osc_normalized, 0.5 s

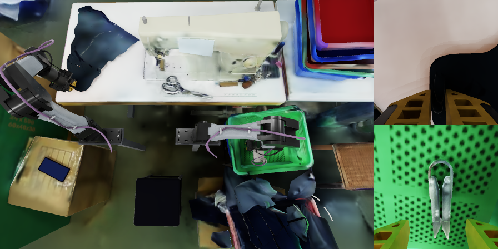R -20 -569 -214, 3 -16 -99, -12 98 -16, 46. L 247 395 25, 6 4 -100, 91 -41 4, 9. Camera -122 -199 873, 20 2 -98, 1 -100 -2

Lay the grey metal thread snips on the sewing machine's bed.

[0.000, 0.000, 0.000, 0.000, 0.000, 0.000, 0.00, 0.015, -0.004, 0.139, -0.001, 0.001, 0.000, 1.00]
